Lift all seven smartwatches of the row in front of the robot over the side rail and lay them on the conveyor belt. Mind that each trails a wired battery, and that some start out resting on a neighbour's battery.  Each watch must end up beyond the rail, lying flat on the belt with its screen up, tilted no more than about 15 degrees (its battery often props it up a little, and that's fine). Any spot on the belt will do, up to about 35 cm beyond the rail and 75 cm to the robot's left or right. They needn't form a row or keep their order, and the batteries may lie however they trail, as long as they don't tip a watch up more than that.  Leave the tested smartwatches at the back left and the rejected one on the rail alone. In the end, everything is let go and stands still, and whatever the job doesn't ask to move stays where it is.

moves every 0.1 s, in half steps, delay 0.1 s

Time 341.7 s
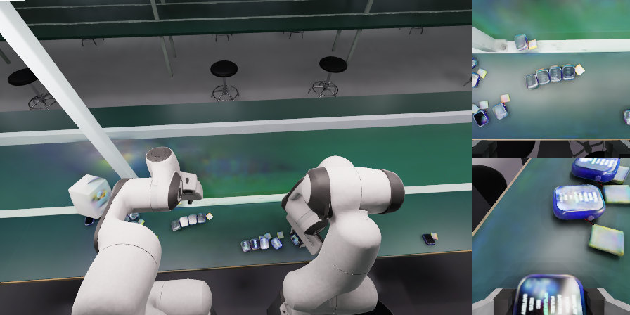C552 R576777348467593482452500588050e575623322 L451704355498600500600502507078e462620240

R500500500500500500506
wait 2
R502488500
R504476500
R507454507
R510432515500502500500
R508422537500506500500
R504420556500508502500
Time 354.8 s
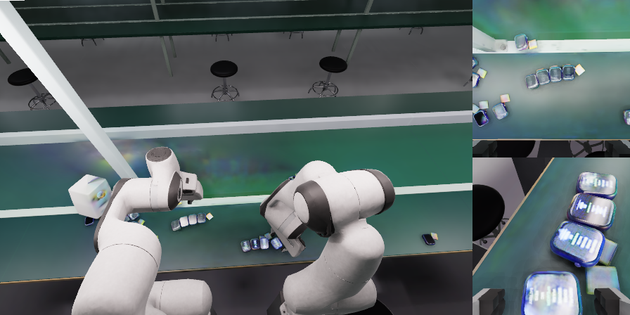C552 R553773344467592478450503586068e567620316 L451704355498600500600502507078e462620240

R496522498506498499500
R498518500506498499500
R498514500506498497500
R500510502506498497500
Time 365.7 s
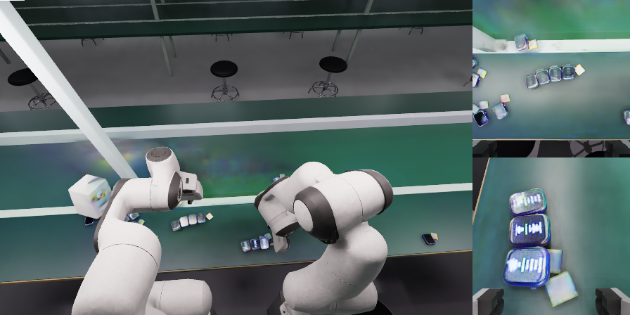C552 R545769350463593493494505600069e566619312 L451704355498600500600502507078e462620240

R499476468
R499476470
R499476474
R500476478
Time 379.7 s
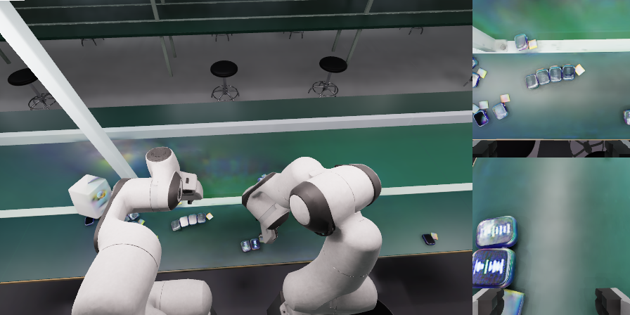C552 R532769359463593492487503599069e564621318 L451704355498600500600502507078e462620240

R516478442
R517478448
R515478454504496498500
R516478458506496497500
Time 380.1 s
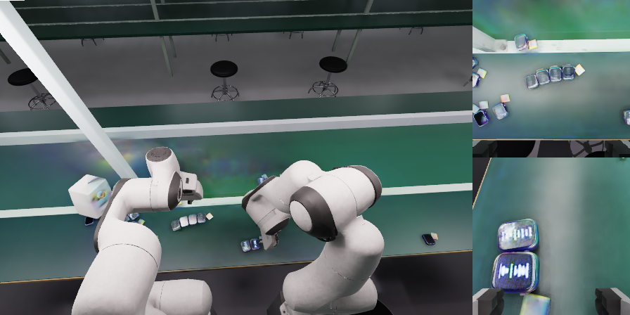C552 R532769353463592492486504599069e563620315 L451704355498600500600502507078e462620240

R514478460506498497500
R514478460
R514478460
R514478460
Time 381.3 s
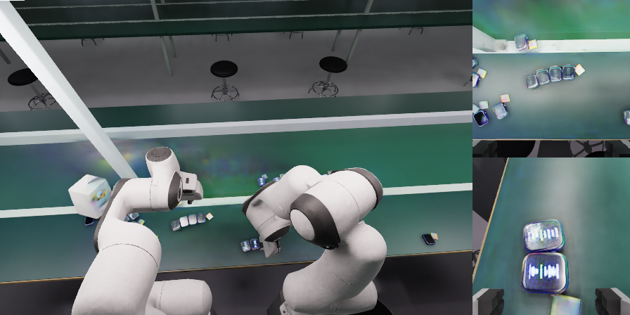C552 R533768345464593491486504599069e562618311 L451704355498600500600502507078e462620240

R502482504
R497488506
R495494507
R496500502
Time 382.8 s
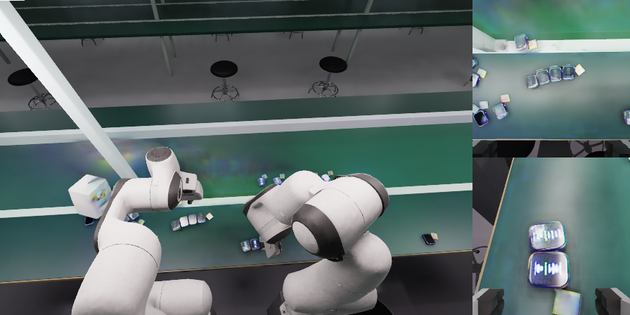C552 R534765344464593494485501599069e562617305 L451704355498600500600502507078e462620240

R498504504
R499502506
R499500506
R499500506
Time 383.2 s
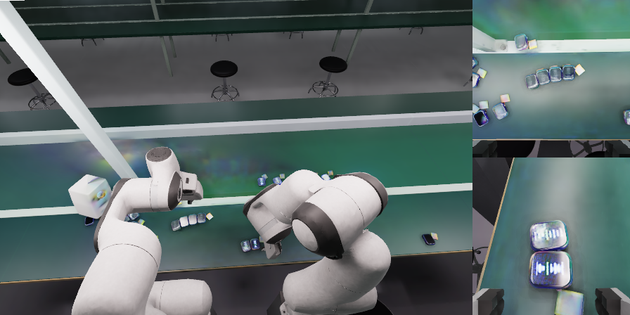C552 R534766344463593493485501599069e562617306 L451704355498600500600502507078e462620240

hold
hold
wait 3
R490510497
R477522494500502500500
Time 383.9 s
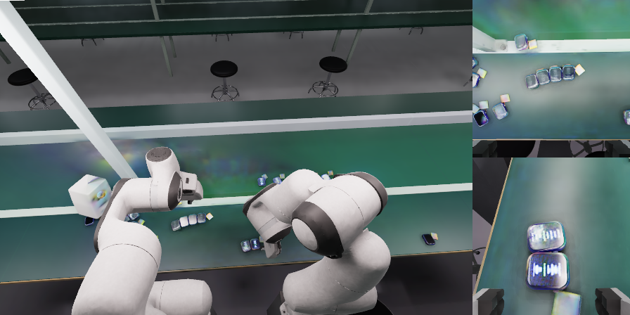C552 R534766345463593493485501599069e562617307 L451704355498600500600502507078e462620240

R469532493
R467538491502500500500
R469538491
R473534493
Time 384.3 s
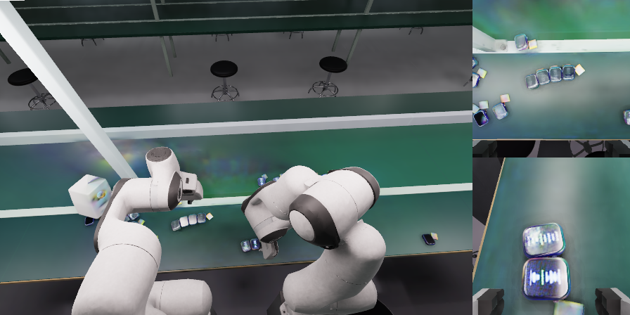C552 R531769344463593495489501599069e561619313 L451704355498600500600502507078e462620240

R477528494
R481522496
R484518498
R486516500
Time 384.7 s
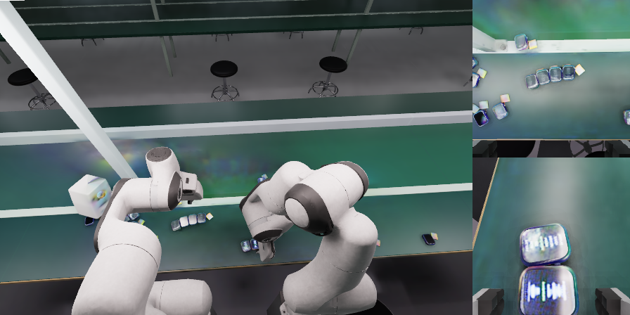C552 R529774343463593494489502599069e560623320 L451704355498600500600502507078e462620240

R488514499
R490512499
R490508499
R492504499
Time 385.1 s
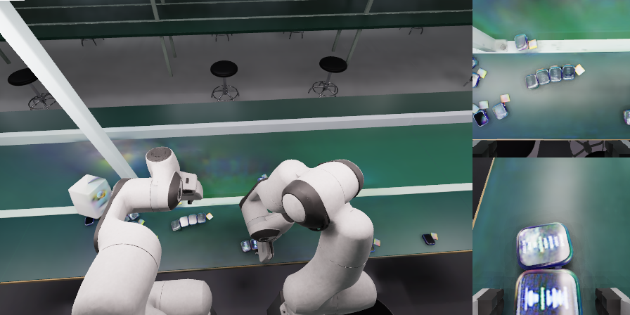C552 R528776343463593494489502599069e559625323 L451704355498600500600502507078e462620240

R492502499
R492500499504496500500
R494498501504496500500
R494498501504496500495
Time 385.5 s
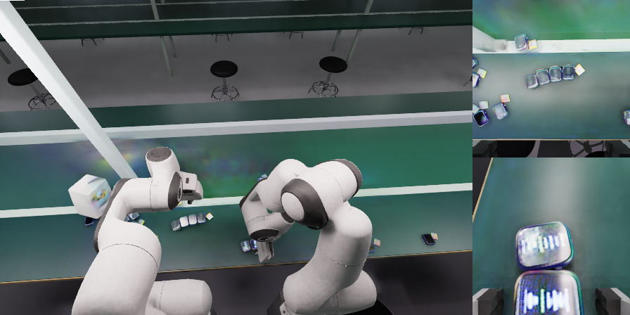C552 R528777343463593494489502599069e559626324 L451704355498600500600502507078e462620240

R494498501504496500495
R496498500502498500491
R498498500502498500491
R500498500500500500495
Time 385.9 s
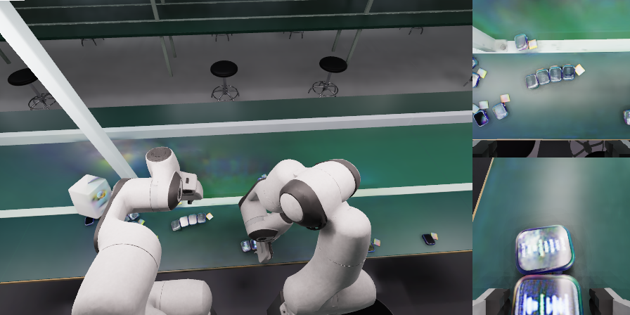C552 R527777343463593495487501599055e558626324 L451704355498600500600502507078e462620240

R502498500500500502491
R502498500500500502495
R502498500500500502491
R502498500500500502495
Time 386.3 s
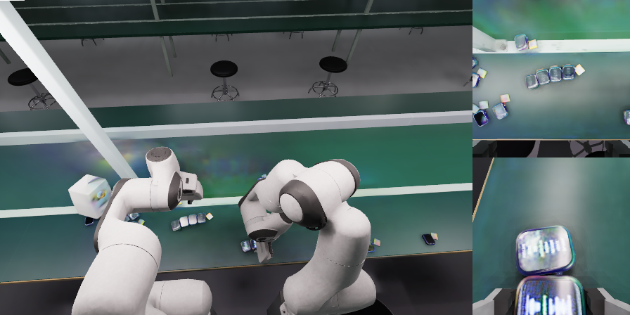C552 R527777343464593495487500599050e558626324 L451704355498600500600502507078e462620240

R500498500500500502495
R500498500500500502495
R500498500500500502506
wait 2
R502486500
R504474502
R505452510
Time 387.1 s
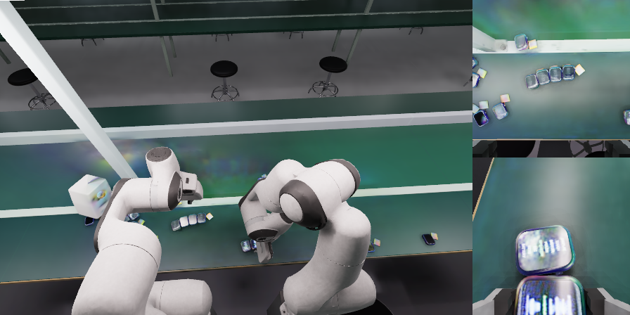C552 R527777343463593495486500599050e558625324 L451704355498600500600502507078e462620240

R508432515
R508424533
R507426548
R505444562
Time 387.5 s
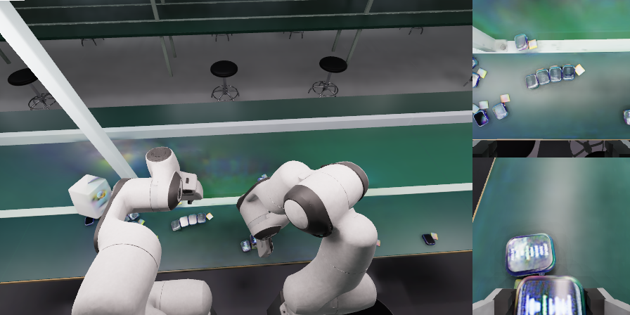C552 R526771348462592494486501599050e560622318 L451704355498600500600502507078e462620240

R501462570
R498480577
R491490585
R486496590
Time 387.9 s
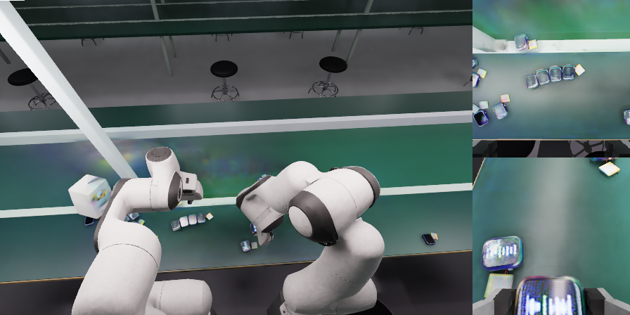C552 R527765359463593496486499599050e562620314 L451704355498600500600502507078e462620240

R482504592
R480510593
R478516595496504498500
R476516595496504498500
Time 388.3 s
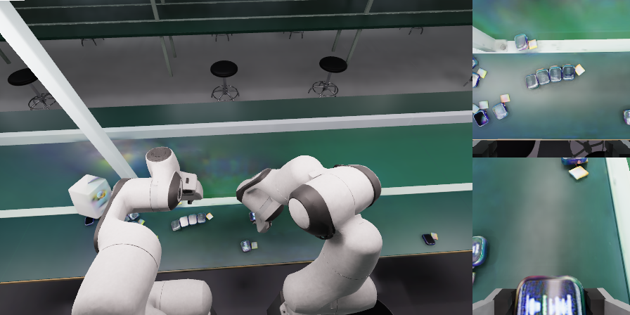C552 R526763372462593497486498599050e563621317 L451704355498600500600502507078e462620240

R472516596
R470516594
R468514594
R468514594
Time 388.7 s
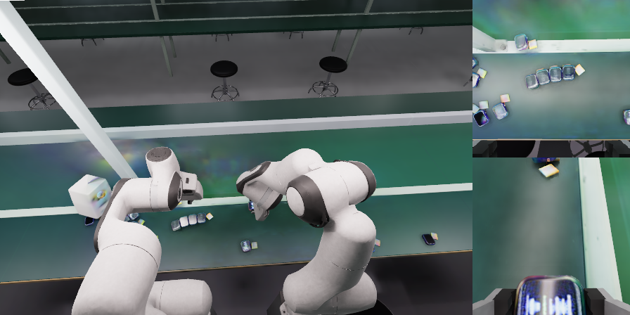C552 R524763386462592497487498599050e564625325 L451704355498600500600502507078e462620240

R468512594
R468512596
R468512596
R468512598
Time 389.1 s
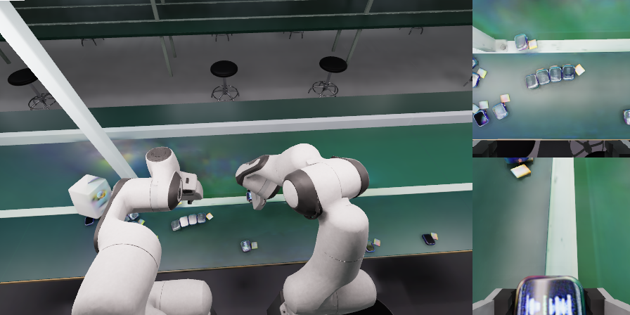C552 R522763399462592497487498599050e563629331 L451704355498600500600502507078e462620240

R468514598
R470516600
R472518598
R475518571
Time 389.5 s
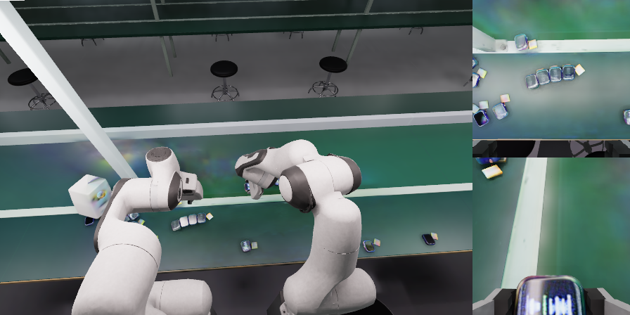C552 R520764413461592497487498599050e562634337 L451704355498600500600502507078e462620240

R478530561
R479536550
R479540549
R480532538
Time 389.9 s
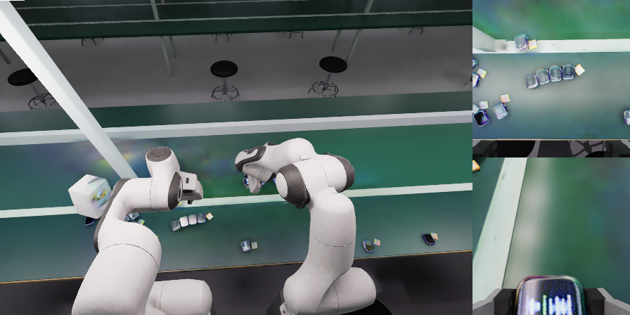C552 R519766421461592496487498599050e561640342 L451704355498600500600502507078e462620240

R481532528
R484532520
R485530514
R485528512
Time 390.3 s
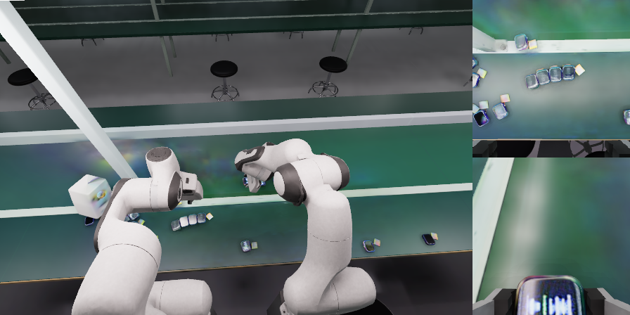C552 R519771425461592496487499599050e561644346 L451704355498600500600502507078e462620240

R485520512
R485518512
R487518509
R487516509
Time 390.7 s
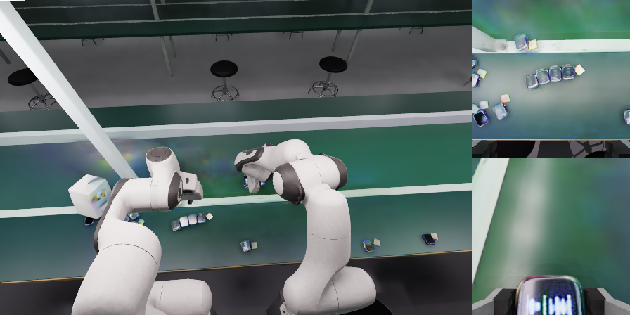C552 R519774425461592495487500599050e561646347 L451704355498600500600502507078e462620240

R487516509
R487516509
R487514509
R487514509
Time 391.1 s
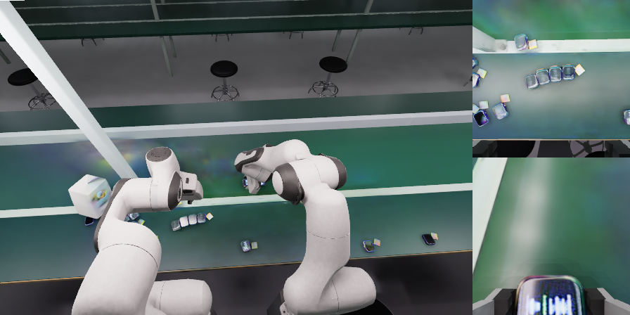C552 R519775425461592495487500599050e561647348 L451704355498600500600502507078e462620240

R487510511
R487508511
R487508511
R487506511
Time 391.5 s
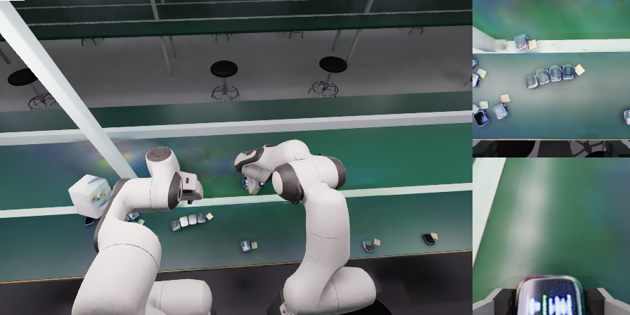C552 R519776425461592494487500599050e560648348 L451704355498600500600502507078e462620240

R487506507
R488504505
R492502503
hold
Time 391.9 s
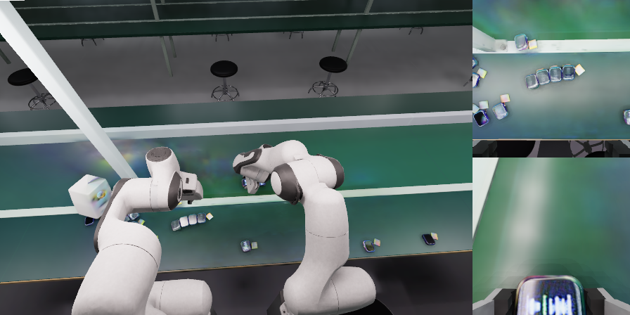C552 R517776426463593495487500599050e560649349 L451704355498600500600502507078e462620240

hold
hold
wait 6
R500498500
R498496502
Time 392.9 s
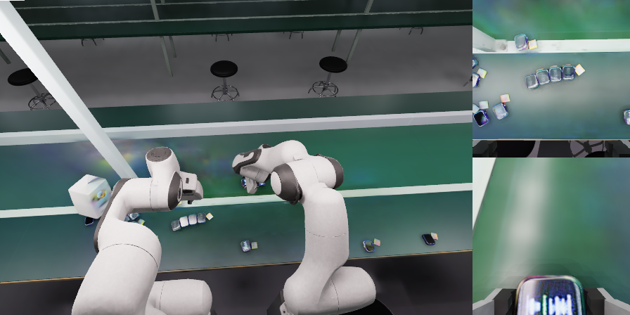C552 R517777426463593496488500599050e560649349 L451704355498600500600502507078e462620240

R498492500498500502520
R498488500498500502520
R498474498498500502515
R500460496
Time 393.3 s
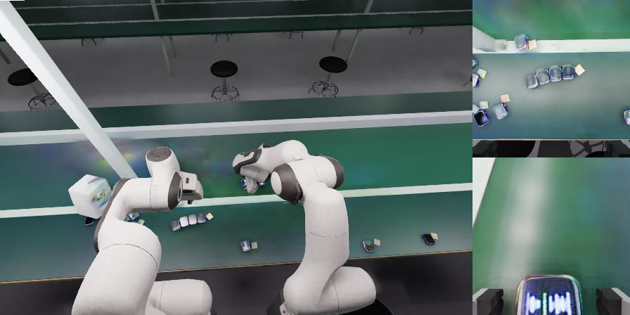C552 R517776427463593496488499599070e560649349 L451704355498600500600502507078e462620240

R501444474
R503430449498496500500
R507438419496494500500
R513450392496492500500
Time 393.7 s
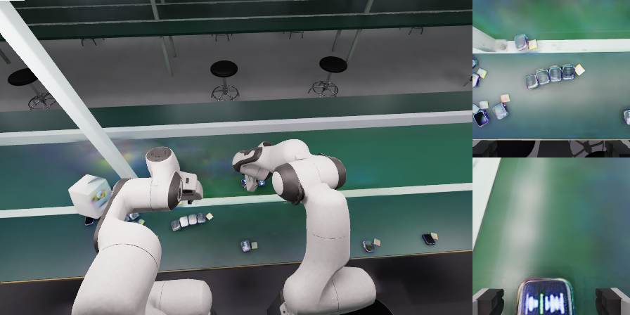C552 R516771427462593497488498599069e561646347 L451704355498600500600502507078e462620240

R517464377496492500500
R521476373498494500500
R521482375500494500500
R521484377502494500500
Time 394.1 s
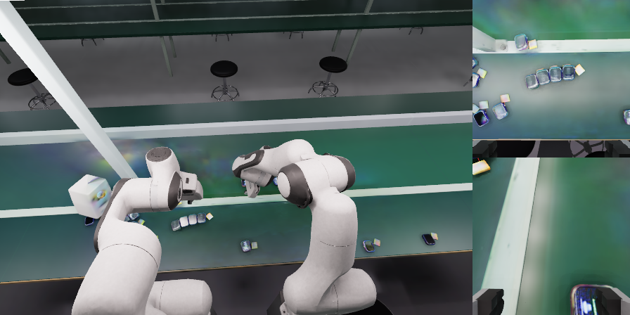C552 R516768413463593493485501599069e562638341 L451704355498600500600502507078e462620240

R521484379502494502500
R521482379502494502500
R523482381502494502500
R524482383502494502500
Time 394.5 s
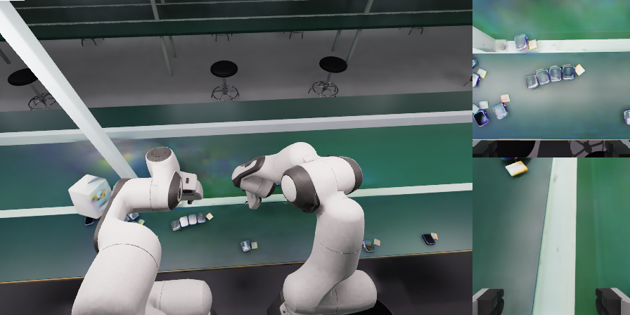C552 R517768398463592492482501598069e564633335 L451704355498600500600502507078e462620240

R526482383502494500500
R526482385504494500500
R526482385504494500500
R526484385504494500500
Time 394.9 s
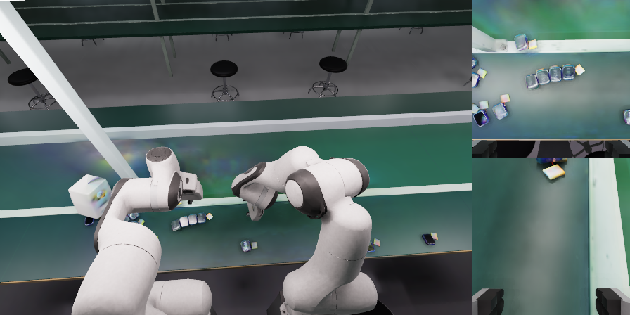C552 R518768383462592490480502598069e564628330 L451704355498600500600502507078e462620240

R528484386504494500500
R530484386504494498500
R530484388504494498500
R530486390504494498500
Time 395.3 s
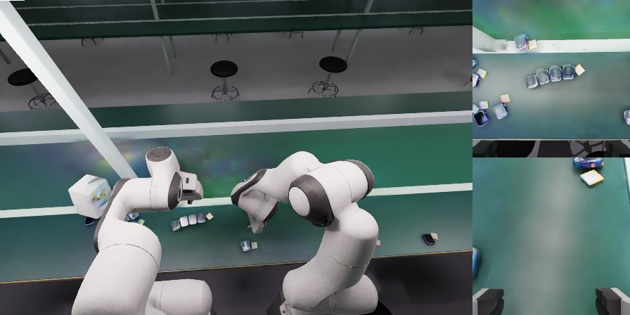C552 R519768368462592489477502597069e564625324 L451704355498600500600502507078e462620240

R527486419504496498500
R529486429504496498500
R527486437
R525488437
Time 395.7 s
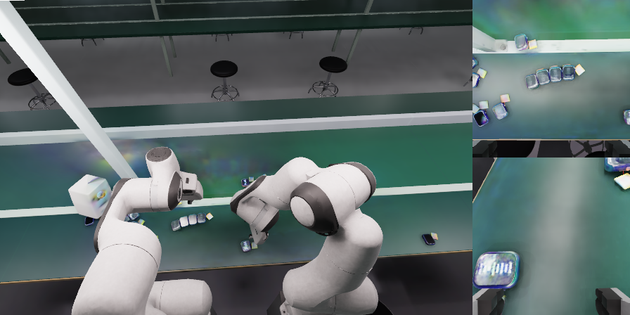C552 R520767357463592488475502597069e563622319 L451704355498600500600502507078e462620240

R524488447
R525488453506496499500
R524488459506496499500
R522490463506498499500
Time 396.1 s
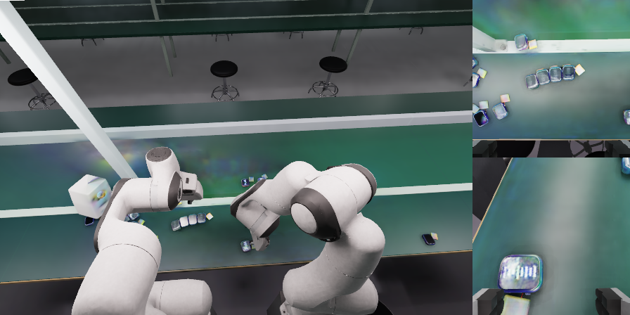C552 R521767350463592488474502596069e562620316 L451704355498600500600502507078e462620240

R522490465
R521490468
R521490470
R521490470
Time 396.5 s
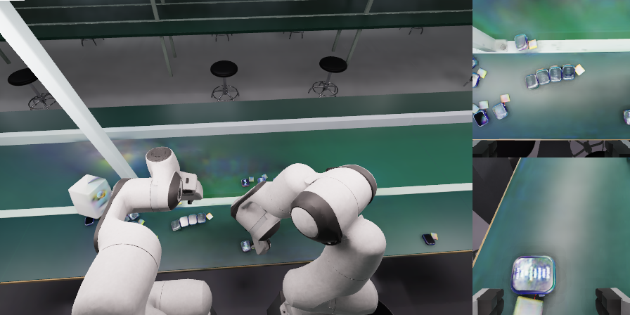C552 R521767347462592487473502596069e562620314 L451704355498600500600502507078e462620240

R519490474
R520490478
R518490484
R517490486
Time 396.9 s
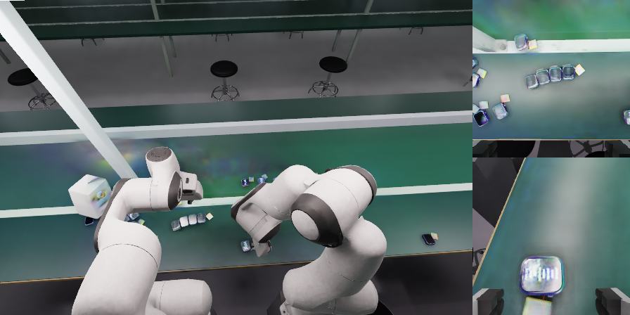C552 R522767345463592487473502596069e562619313 L451704355498600500600502507078e462620240

R517490488
R517490488
R515490488
R509492491
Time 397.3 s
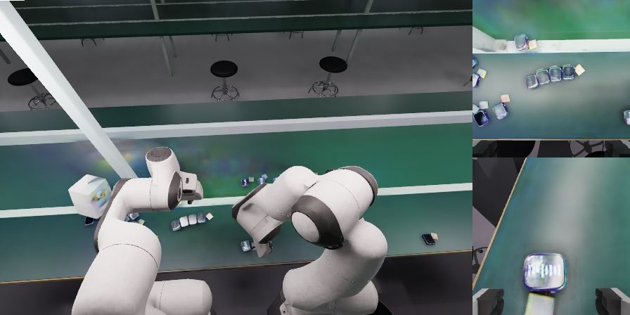C552 R523767344463592489473501596069e562619312 L451704355498600500600502507078e462620240

R501494494
R495496494
R494500497
R494502499
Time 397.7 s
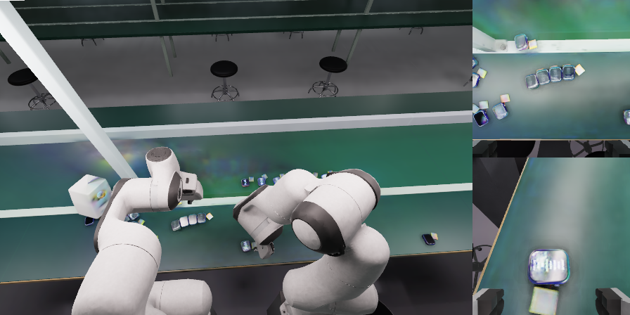C552 R524766343463593490473500596069e561618308 L451704355498600500600502507078e462620240

R496504500
R498504500
R498504502
R498504502
R498504502
R498504502
R498504502
R498504502
R498504500
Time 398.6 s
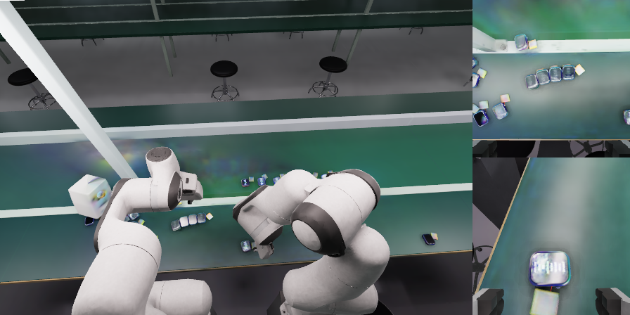C552 R524765343463592490473500596069e561618308 L451704355498600500600502507078e462620240

R496504500
R496504500
R496504500
R498504502
R498502502
hold
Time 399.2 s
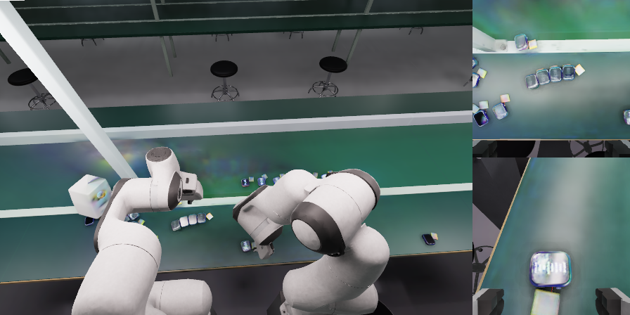C552 R524766343463592490473500596069e561618308 L451704355498600500600502507078e462620240

hold
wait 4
R490512497
R477526492
R469538491500500498500
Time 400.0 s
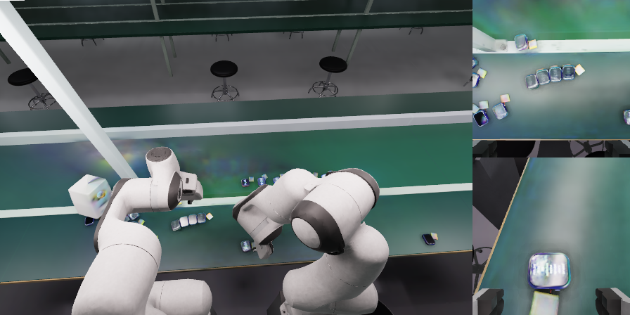C552 R523766343462592490474500597069e561618310 L451704355498600500600502507078e462620240

R469544489
R471544491500498496500
R479532496
R486526500
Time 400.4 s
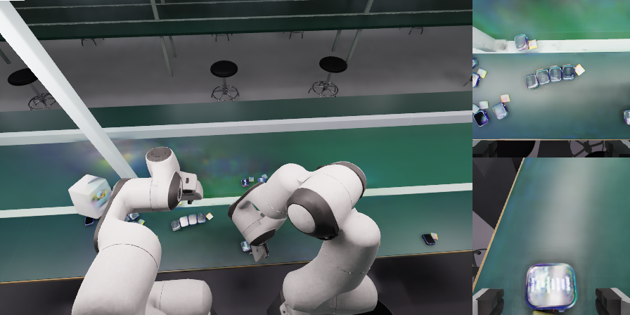C552 R519771341463592489475501597069e560622319 L451704355498600500600502507078e462620240

R490522503
R492518503
R492518503
R492516503
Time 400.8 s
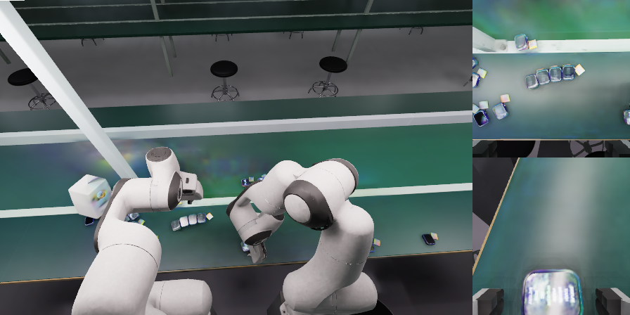C552 R518774341464593489475502597069e559626325 L451704355498600500600502507078e462620240

R492516503
R492514503
R494510505
R494506505
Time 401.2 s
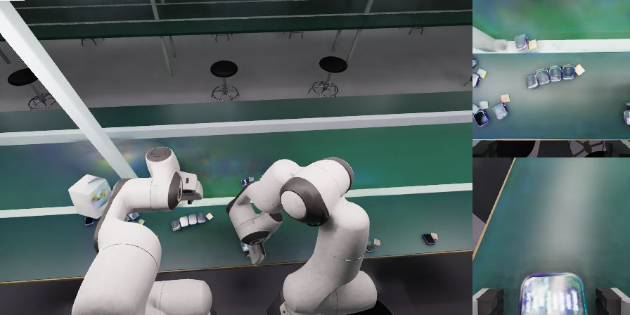C552 R517777340464593489475502597069e558628328 L451704355498600500600502507078e462620240

R496502504
R498500504
R498498504
R498498504504498500495
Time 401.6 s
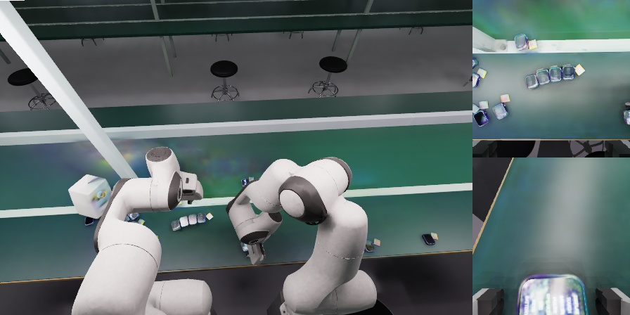C552 R517777340464593489475502597069e557629329 L451704355498600500600502507078e462620240

R498498504504498500495
R498498504502500500491
R498500502500500500491
R500500500500500500495
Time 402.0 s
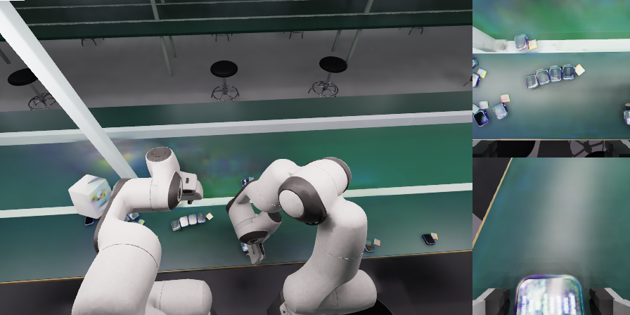C552 R517777341464593490474501597055e557629328 L451704355498600500600502507078e462620240

R500500500500500500491
R500500500500500500491
R500500500500500500491
R500500500500500500506
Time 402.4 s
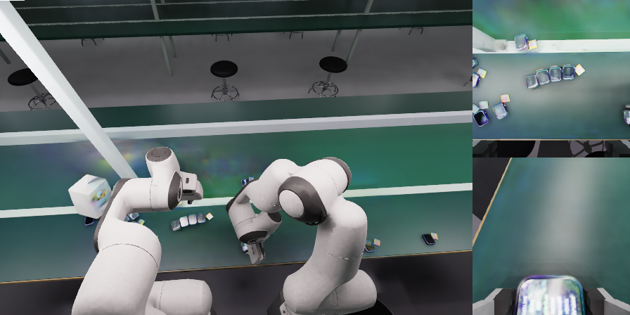C552 R517777341464593490474500597050e557629328 L451704355498600500600502507078e462620240

hold
hold
hold
hold
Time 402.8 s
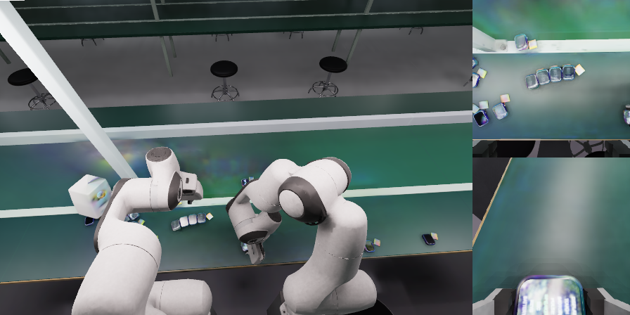C552 R517777341464593490474500597050e557629328 L451704355498600500600502507078e462620240

hold
R502488500
R504476502
R505454510
R506432517
R508424537
R510424551
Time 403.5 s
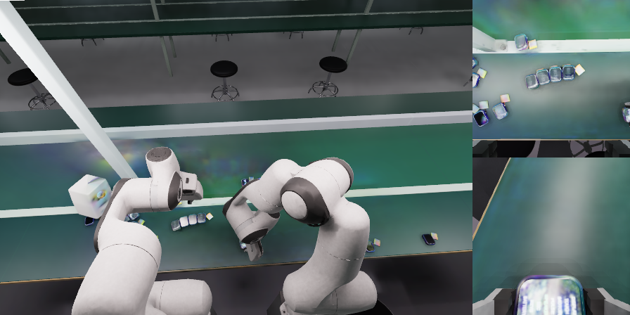C552 R514774344464593489474501597050e558627326 L451704355498600500600502507078e462620240

R509440561
R505458568
R500476572
R490486577
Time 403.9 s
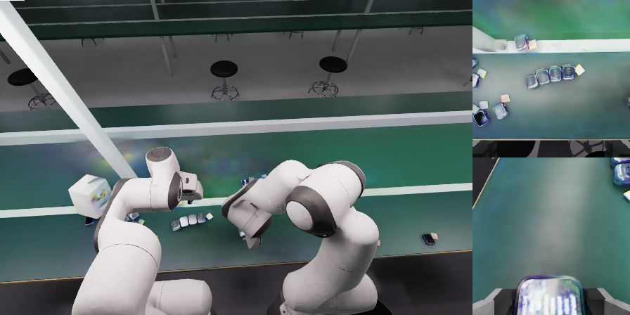C552 R513767355464593492474499596050e560623320 L451704355498600500600502507078e462620240

R480490581
R472496579
R466502578494502501500
R462506578492500501500
